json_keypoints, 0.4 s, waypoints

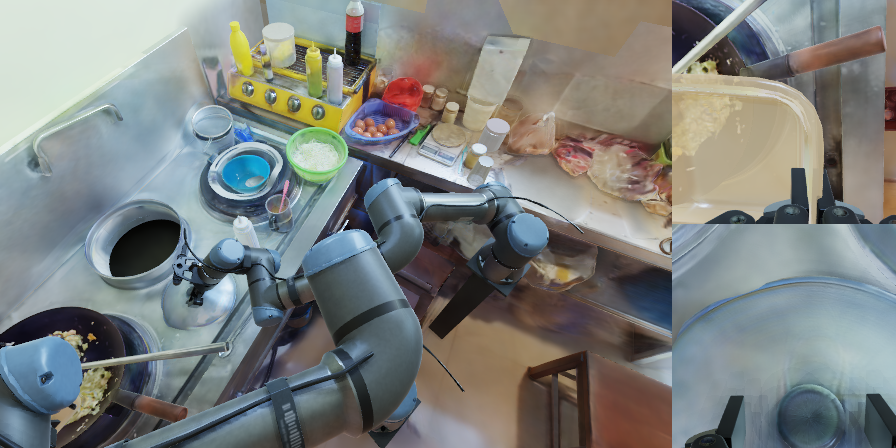R 614 519 55, 38 46 -80, 77 -64 0, 61. L 346 776 437, 15 4 -99, -95 -26 -16, 5. Camera 21 464 1048, 39 -38 -84, -69 -73 1
{"right": {"points": [568.0, 464.3, 151.7, 582.8, 544.8, 55.2, 644.7, 493.2, 55.2]}, "left": {"points": [327.8, 770.3, 555.5, 334.2, 772.5, 435.1, 357.5, 778.9, 438.9]}}

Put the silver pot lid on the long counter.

{"right": {"points": [568.9, 463.6, 148.5, 583.4, 543.8, 51.7, 645.1, 492.4, 51.7]}, "left": {"points": [327.8, 770.4, 555.6, 336.3, 773.1, 435.5, 355.4, 778.4, 438.6]}}
